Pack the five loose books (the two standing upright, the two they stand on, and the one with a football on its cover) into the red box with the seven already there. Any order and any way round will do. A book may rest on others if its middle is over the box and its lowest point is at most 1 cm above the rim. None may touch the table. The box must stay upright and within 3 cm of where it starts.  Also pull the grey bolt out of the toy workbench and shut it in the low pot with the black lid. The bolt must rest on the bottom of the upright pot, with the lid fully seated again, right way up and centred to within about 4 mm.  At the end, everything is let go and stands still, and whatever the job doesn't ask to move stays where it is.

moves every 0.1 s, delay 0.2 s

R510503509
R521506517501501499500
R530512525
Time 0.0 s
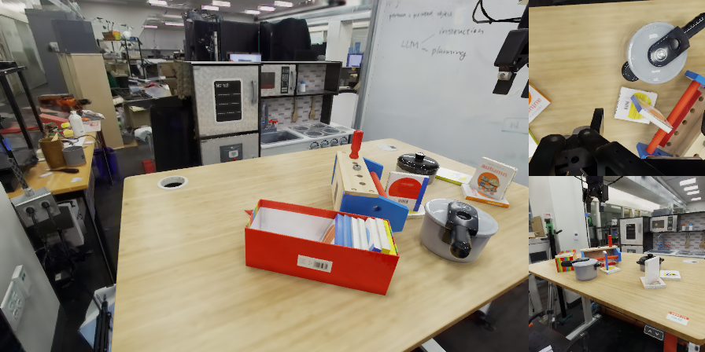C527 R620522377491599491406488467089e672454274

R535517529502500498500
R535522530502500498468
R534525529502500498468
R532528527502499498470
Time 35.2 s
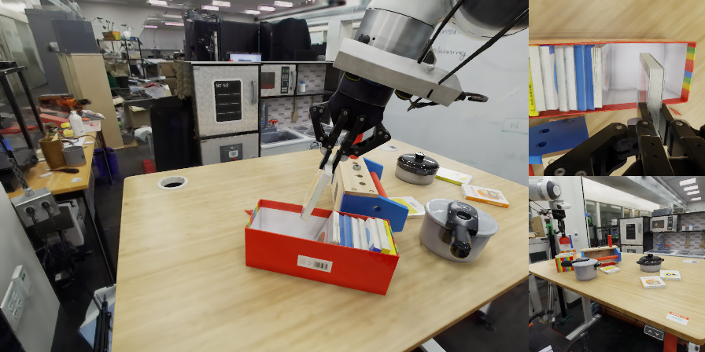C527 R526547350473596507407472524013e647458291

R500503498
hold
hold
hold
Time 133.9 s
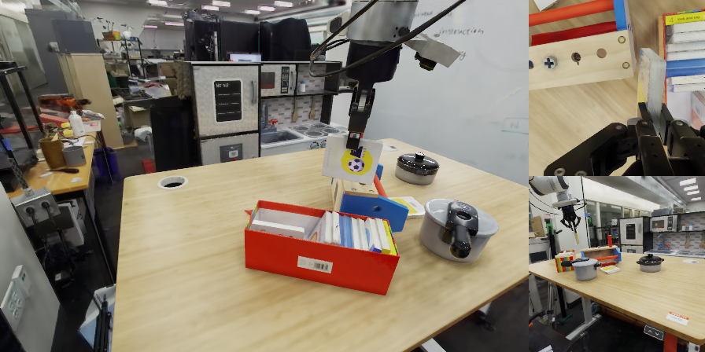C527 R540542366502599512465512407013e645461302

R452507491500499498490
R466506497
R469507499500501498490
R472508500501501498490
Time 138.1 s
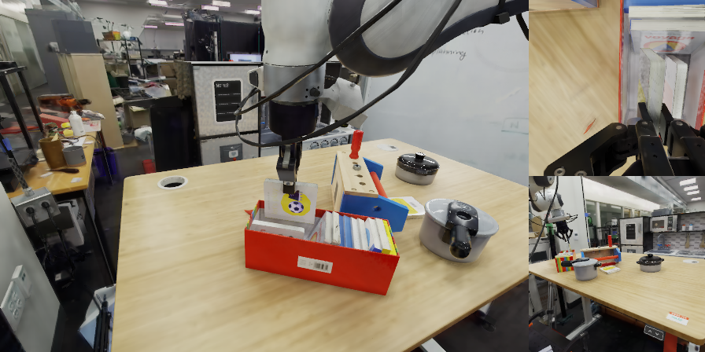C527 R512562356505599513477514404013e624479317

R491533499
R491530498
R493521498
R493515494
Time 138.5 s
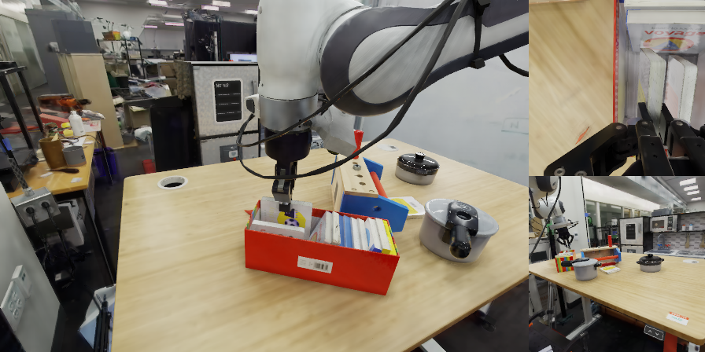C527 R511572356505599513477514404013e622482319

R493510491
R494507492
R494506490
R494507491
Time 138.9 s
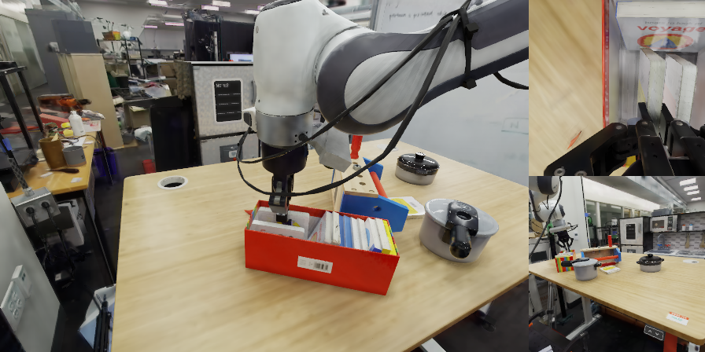C527 R510576355505599513477514404013e620484320

R494507491
R494507491
R495507491
R495506492
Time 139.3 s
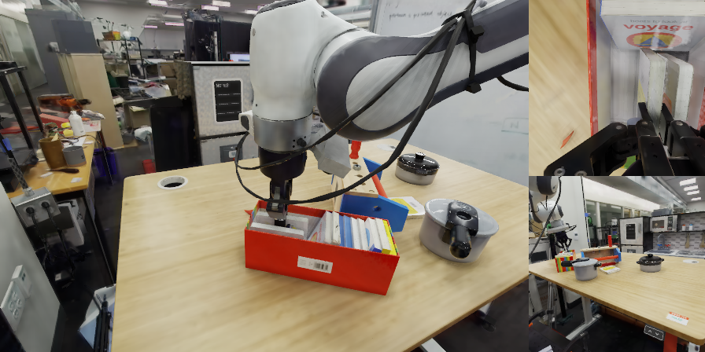C527 R509577352505599513477514404013e620484319

R496505494
R497505497
R497504498
R497504499
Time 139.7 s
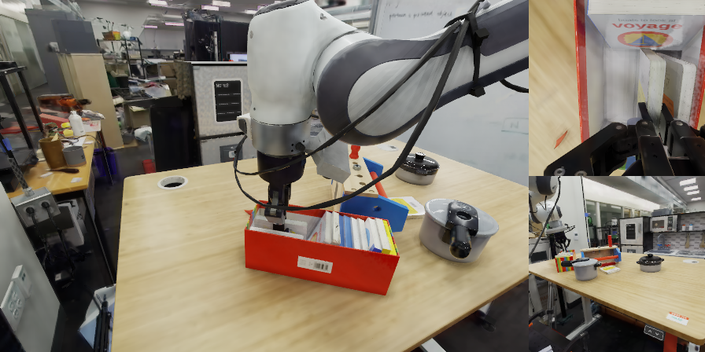C527 R508578350505599513477514404013e619484318

R498504500500499502514
R499503501500499502509
R499502501500500501509
R500502498
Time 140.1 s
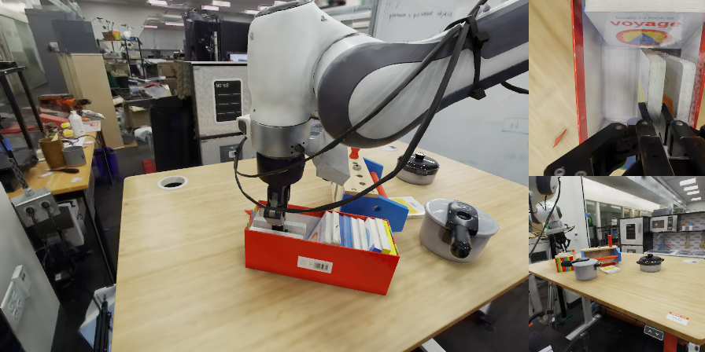C527 R508578350504599514477515404017e619484318

R500502496
R500501497
R500501497
R500501497
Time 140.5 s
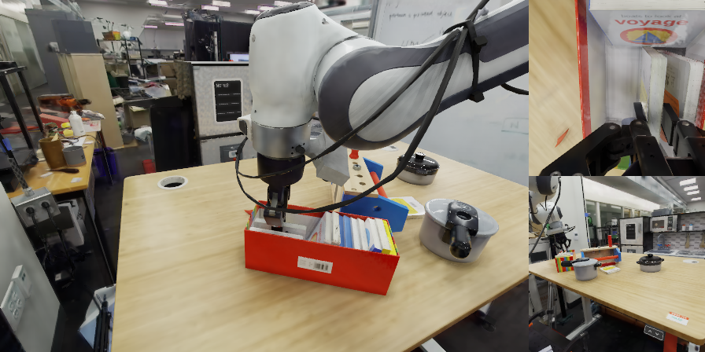C527 R508579351504599514477515404021e620484319

R500501497
R500501497
R500501497
R500501497
R500500497
R500500497
R500500497
R500497498
R500493498
R500487499
R501480499
R501471500
R502463501
R513459508500499501500
R524458516500499502500
R537464523500499503500
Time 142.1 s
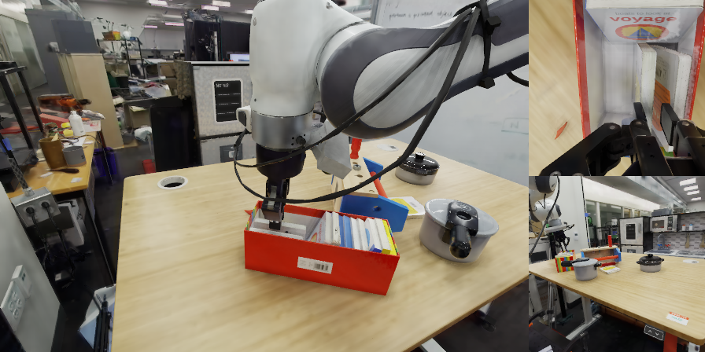C527 R506574349502599514476514404021e621482318

R546471528500498503500
R551478528501498504479
R552482527501497504479
R553484525502497505482
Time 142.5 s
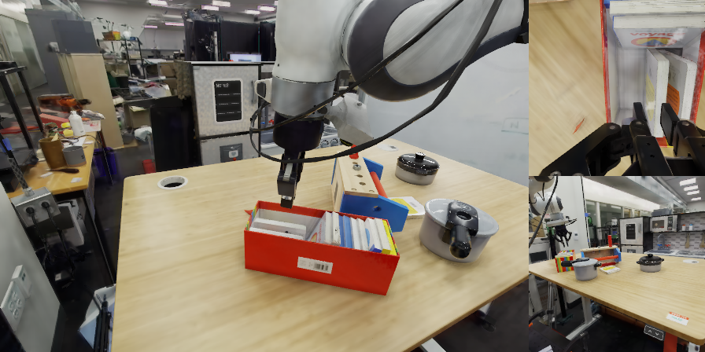C527 R513565354497599512474511404020e629475316

R553484524502497505491
R553485524503497505500
R553485524503497504500
R552486524503497504500
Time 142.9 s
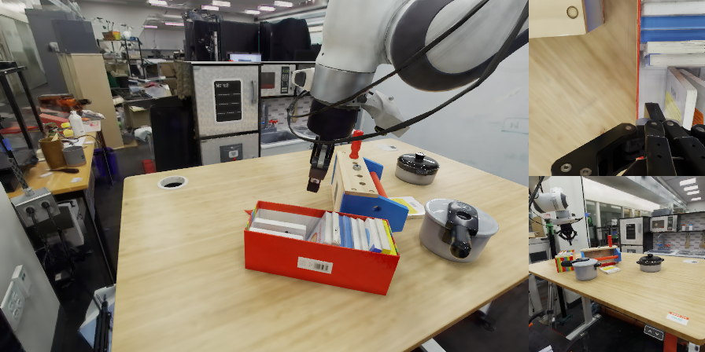C527 R526562361490599510473507404001e640467313

R550486524504497505500
R549487524504497505500
R549487523504496505500
R548488523504496505500
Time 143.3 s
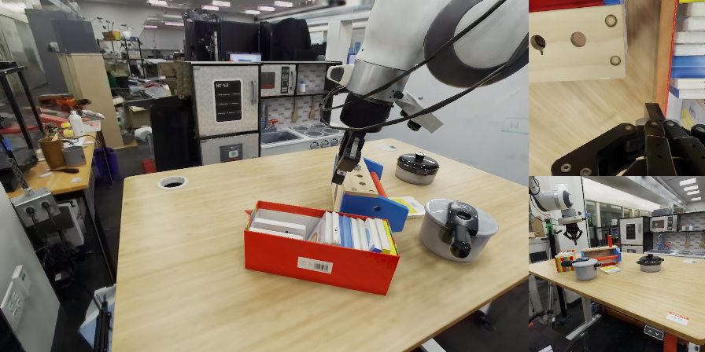C527 R539561367484598509472505404001e648461304

R547488523504496505500
R546490523505496505500
R545491524505496505500
R544493524505496505500
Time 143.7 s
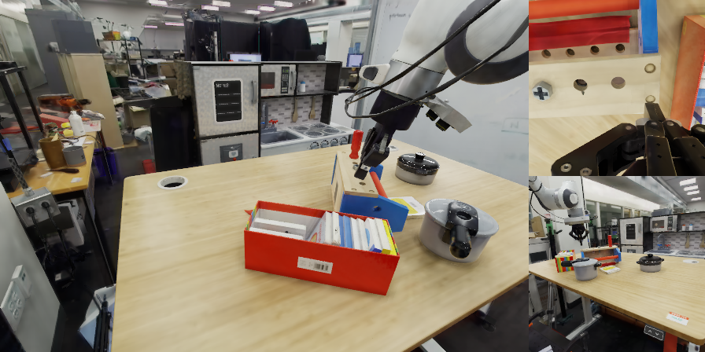C527 R553562374478597509472502404001e652457295

R542494523504496505500
R540496523504496505500
R538498522503495505500
R536502522503495506500
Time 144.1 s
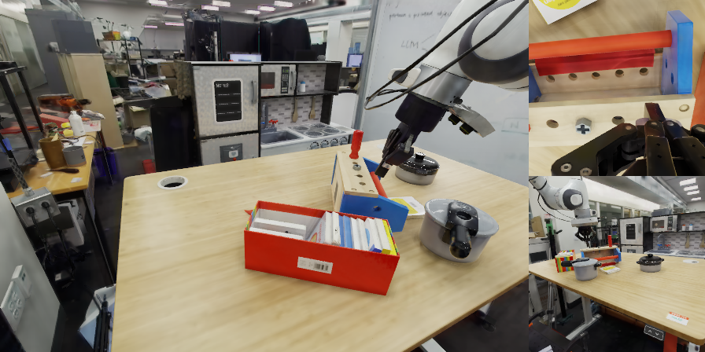C527 R566563380472596510471502404001e653456289

R534506521503495506500
R522502515503495504500
R516505513503494504500
R510505511503494504500
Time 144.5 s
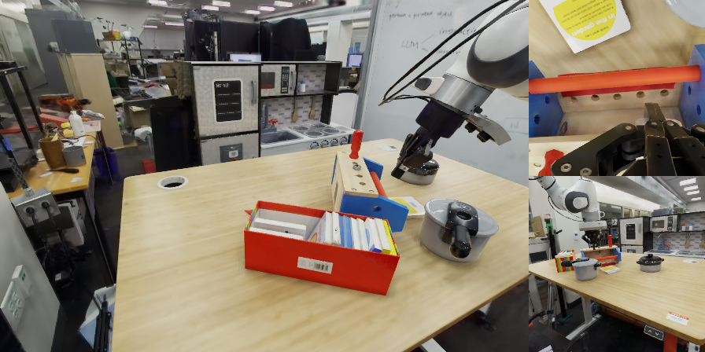C527 R579568386467594511470500405001e654456288

R508507511503494505500
R504504510502495504500
R500505510502495504500
R495505509502494504500
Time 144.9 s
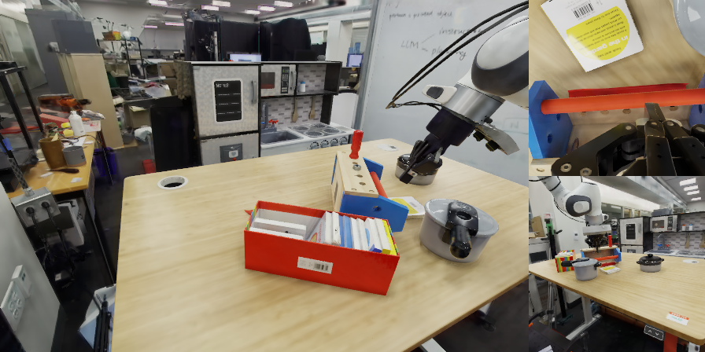C527 R585572388465593512470500405001e655456289

R493505509502494504500
R493505508502494503500
R493503509501494503500
R493502509501495503500
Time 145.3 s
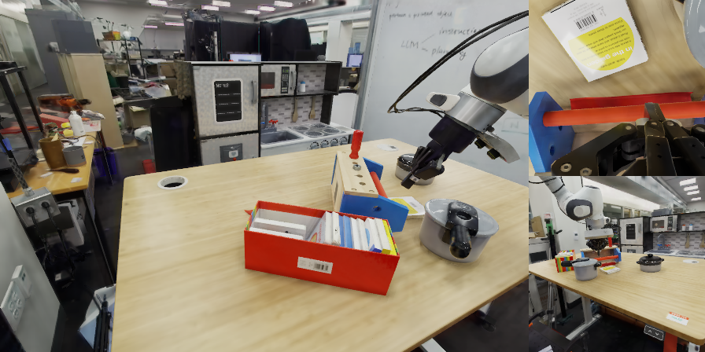C527 R587575388463592512470500405001e655456291

R493502509502495504500
R493502509502495504500
R493499508502494503500
R492496508502494502500
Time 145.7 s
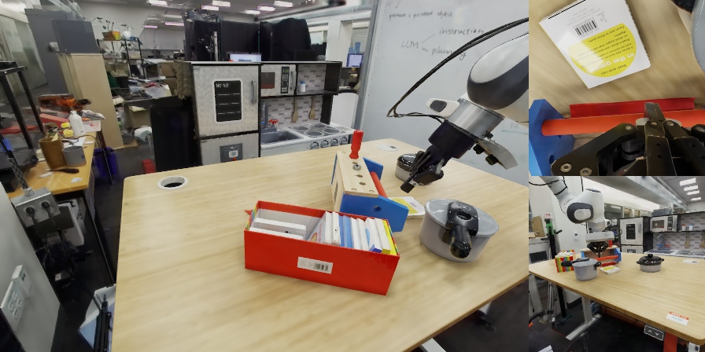C527 R588578389462592512470499405001e656456293

R491493508502494502500
R490492508502495502500
R490492508502495502500
R490492508502495502500
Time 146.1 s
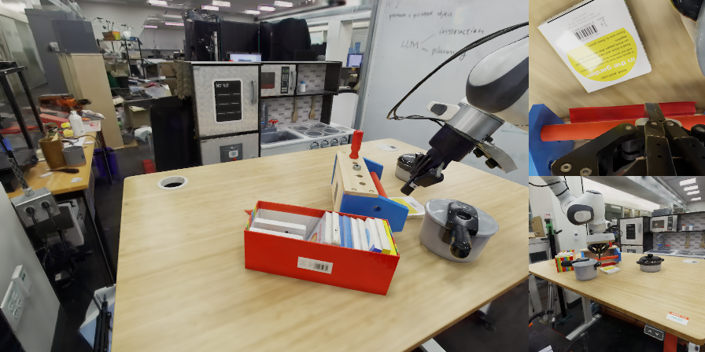C527 R588580389461591511470499405001e656456294

R490492508501495502500
R491494506501497502500
R494497503
R496500500
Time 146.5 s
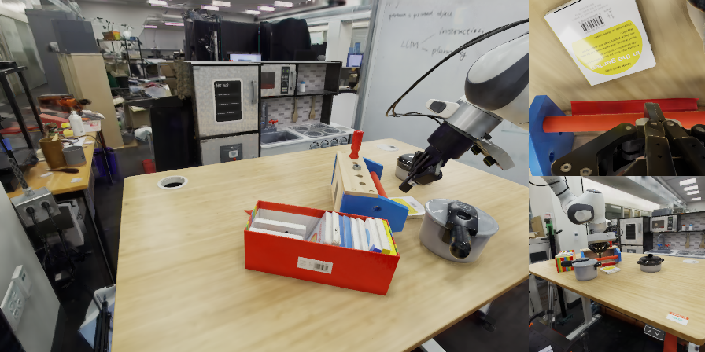C527 R587578390460591512473501404001e656456295

R498501498
R499500498
R500499498
hold
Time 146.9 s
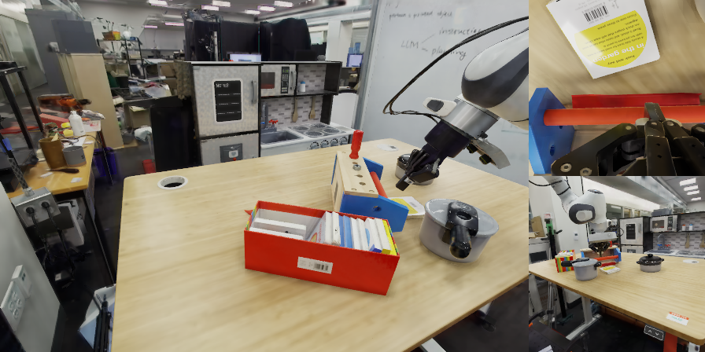C527 R586578391459590512474501403001e656457296

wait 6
R499506501
R497513504
R495519506
R493525508
R490527509
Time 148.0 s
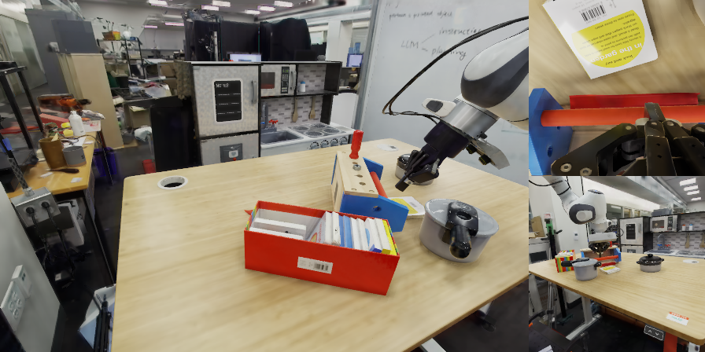C527 R585579391459590511475500403001e656457297

R488528510
R487526509
R487524508
R487522508
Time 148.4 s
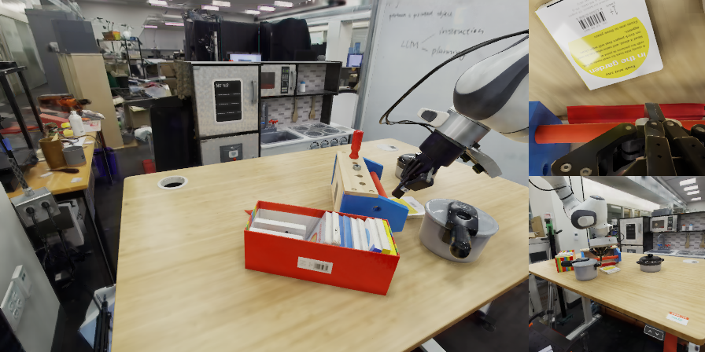C527 R585585392459591510475500403001e656459303

R488521507
R490516507
R492515506
R493514506
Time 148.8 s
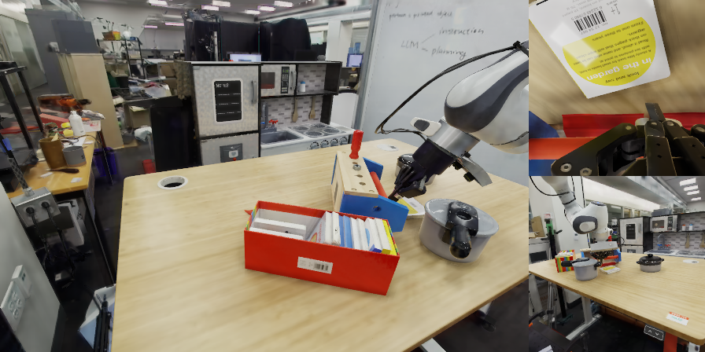C527 R583590393459591510476500403001e657461309

R494514505
R494512505
R495511505
R495511505
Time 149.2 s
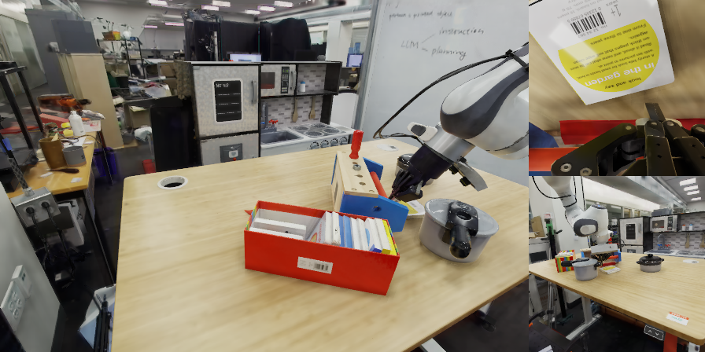C527 R582593393459590510476499403001e657462312

R496511505
R496511504
R496509504
R495508504
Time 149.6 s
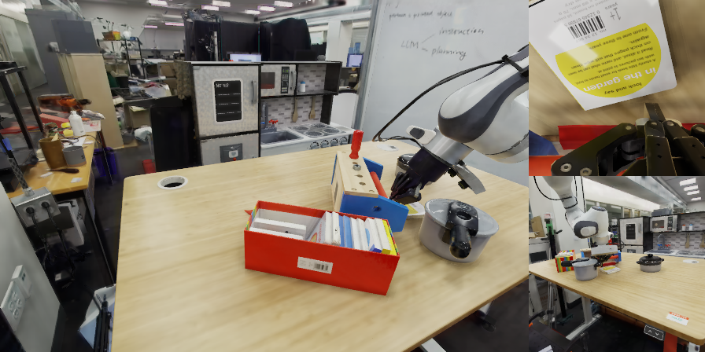C527 R582595393458590510475499403001e657463314

R495506504
R495505505
R496505505
R496505505
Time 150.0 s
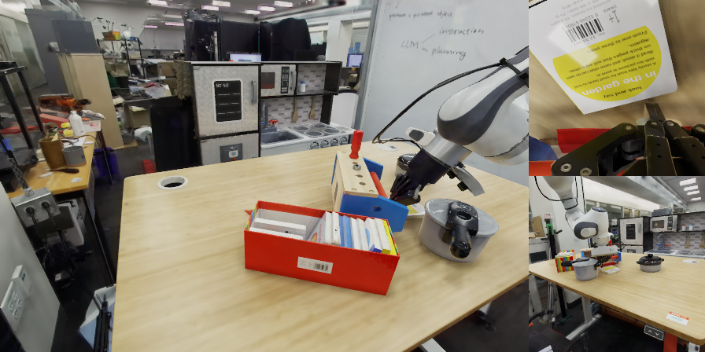C527 R582596393458590510475499403001e657463315

R497505503
R498504502
R499502501
hold
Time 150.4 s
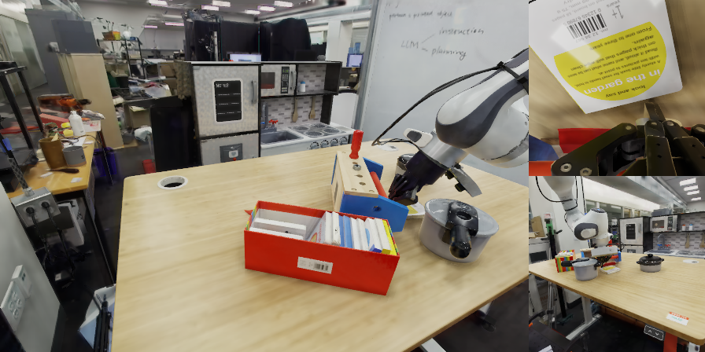C527 R581597394459591511475500403001e656464316

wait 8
R503499500
R506499500
R508499500
R509499500
R511499502
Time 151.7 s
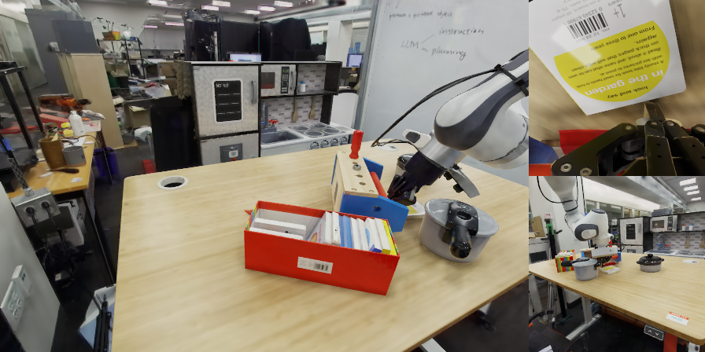C527 R581597394459590511474500403001e656465317

R512499503
R514499505
R516499507
R519499508
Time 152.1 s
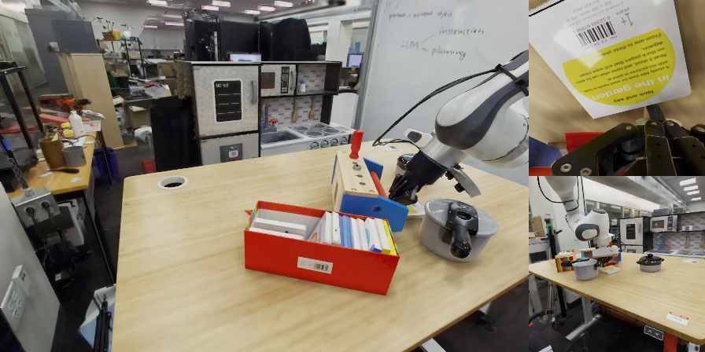C527 R582597395459590512473500404001e657465317

R520499509
R521499508499497500500
R521499506499497500500
R522499505499497500500
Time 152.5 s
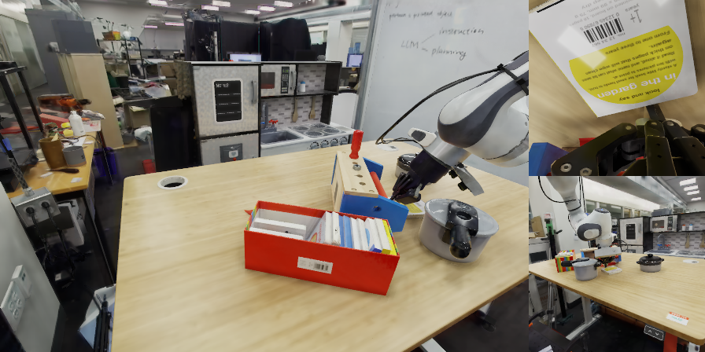C527 R586597398459590513472501404001e658465317

R522499503499497500500
R522499502499497500500
R522498501499497500500
R522498500499497500500
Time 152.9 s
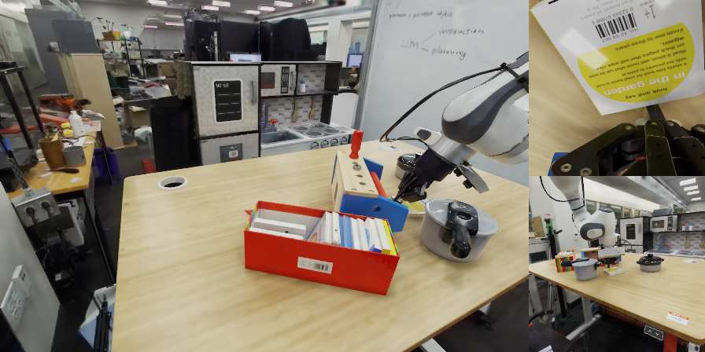C527 R591597401460591513472501404001e660465318

R522498500499497501500
R522498499499497501500
R522498499499497501500
R521498499499497501500
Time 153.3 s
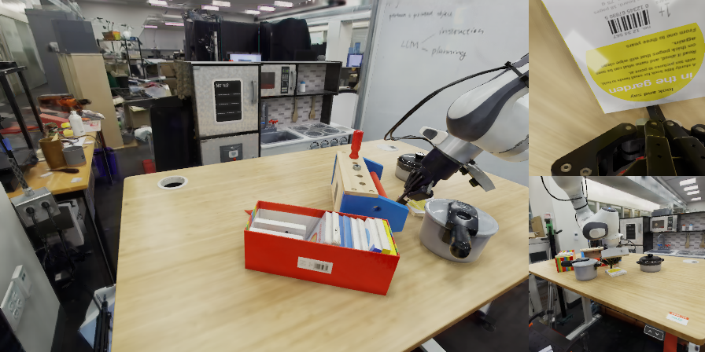C527 R597598403460591513472501404001e662464317

R520497499499497501500
R520497499
R520497500
R520497501
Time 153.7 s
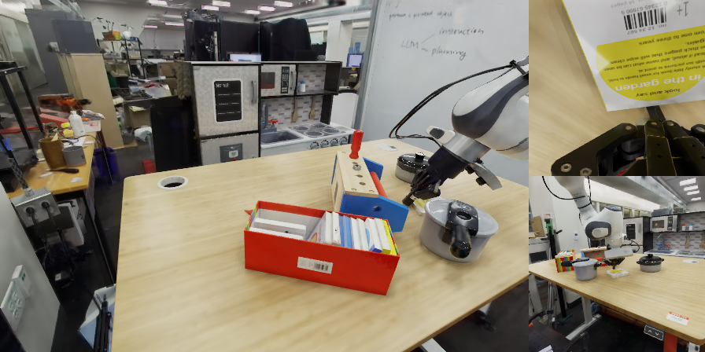C527 R602598405460591512473501404001e663464317

R519498501
R515498500
R513498500
R511497500
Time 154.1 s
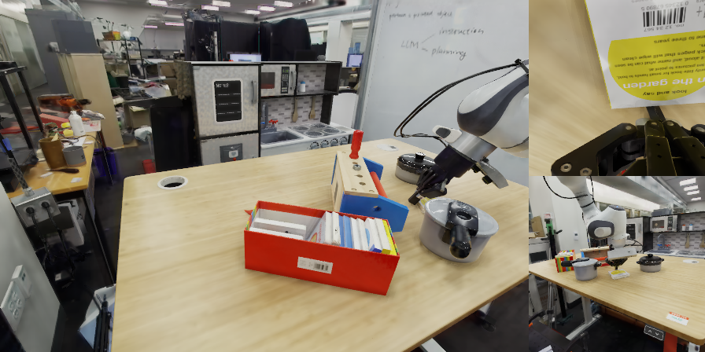C527 R607598406460591512473501404001e665464317

R511497500
R510497500
R511497500
R511497500
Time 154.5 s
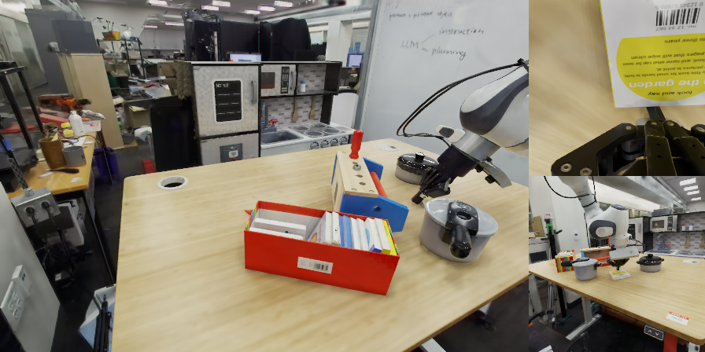C527 R610598407460591512473501404001e666464317

R509497499
R507497498
R505498498
R503498497
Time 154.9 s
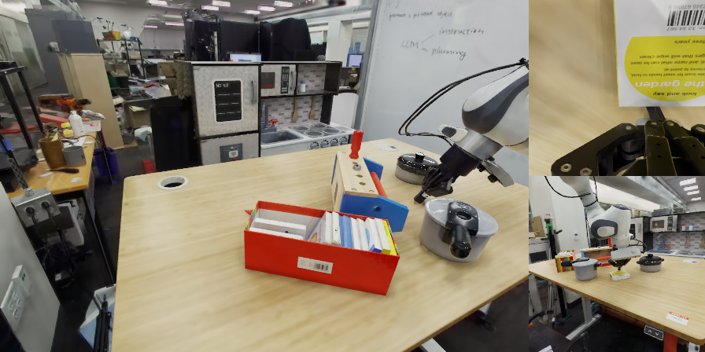C527 R612598408460591512473501404001e666464317

R503498498
R501498498
R500498498
hold
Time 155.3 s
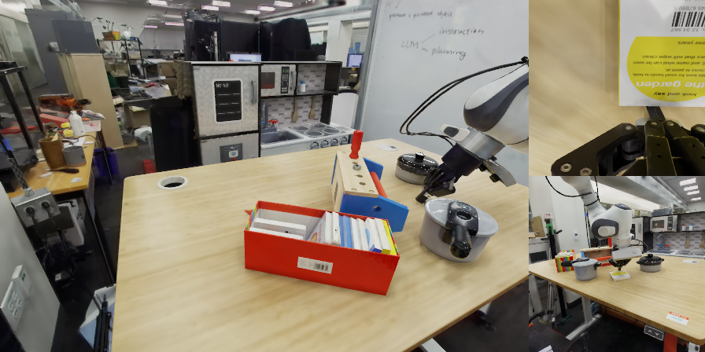C527 R613597408459591511474500403001e667464317

hold
hold
hold
hold
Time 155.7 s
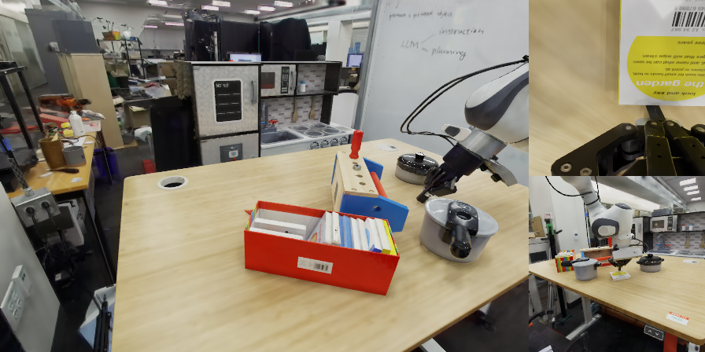C527 R613597408459591511475500403001e667464317

hold
hold
hold
hold
hold
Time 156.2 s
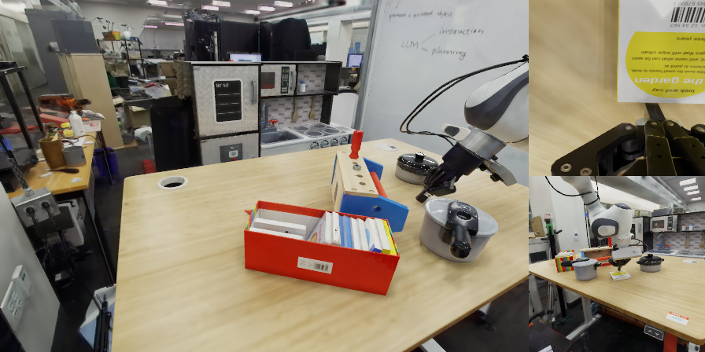C527 R613597407459590511475500403001e667464316

R505501499
R508501499
R513500498
R516500498
R519501497
R520501496
R520501496
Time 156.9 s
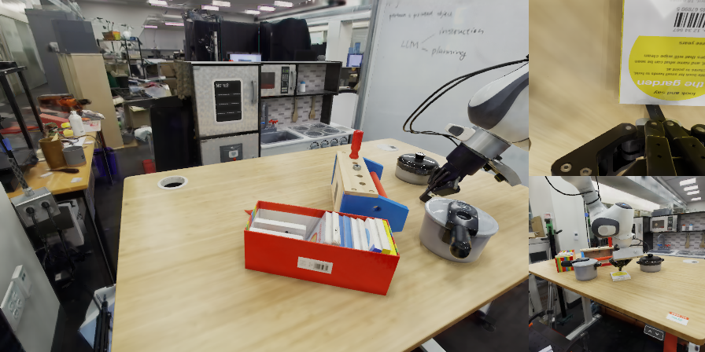C527 R616597408459590511474500403001e668463316

R519501496
R519501497
R519502497
R519502497
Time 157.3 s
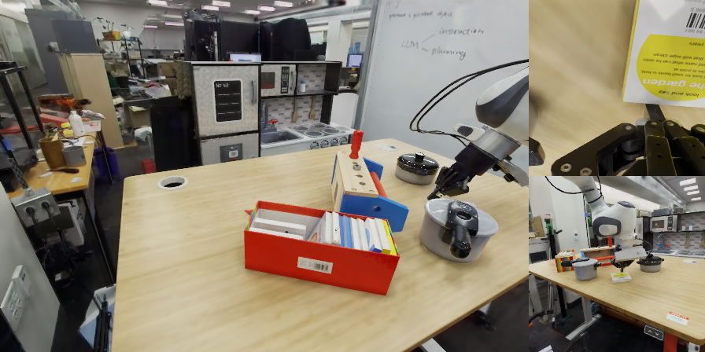C527 R622596407459590511474500403001e669462314

R520502496
R520502496
R520501496
R520501496
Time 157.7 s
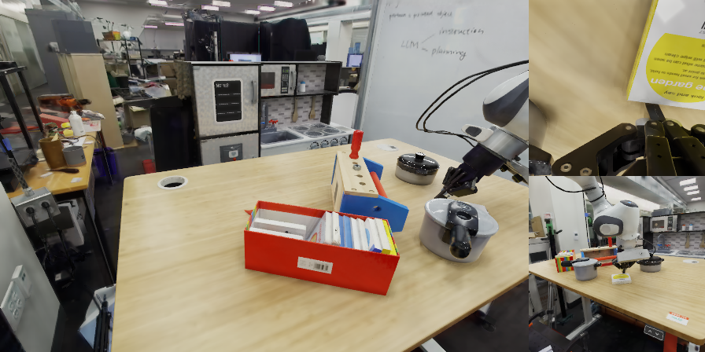C527 R627597407459590511474500403001e670462313

R520501496
R521501495
R521501495
R521501495
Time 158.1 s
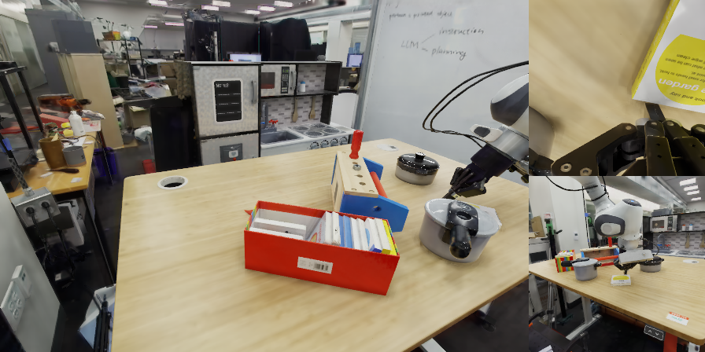C527 R632597407459590511474500403001e671461312

R520501495
R516501495
R514501495
R512501495
